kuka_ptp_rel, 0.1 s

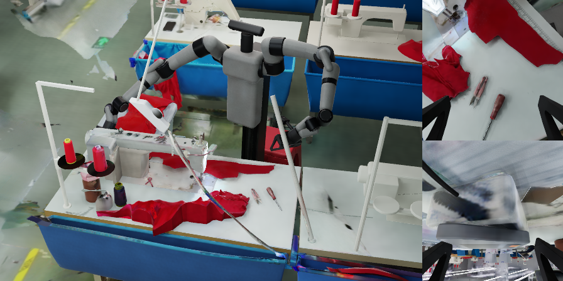R joints -39 45 -38 -40 -120 -19 16, 533 -508 46, 65 -7 -76, 11 99 0, 85. L joints -81 90 -102 -87 16 -54 -43, 275 338 215, 17 -62 -76, -91 19 -37, 89. Camera 2014 1104 1600, -68 -44 -58, -54 84 0

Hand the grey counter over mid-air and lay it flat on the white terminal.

R: PTP_REL {A1 0.02, A2 0.06, A3 -0.04, A4 -0.08, A5 0.15, A6 -0.01, A7 -0.01}
R: GRIP(90.0)
L: GRIP(89.7)
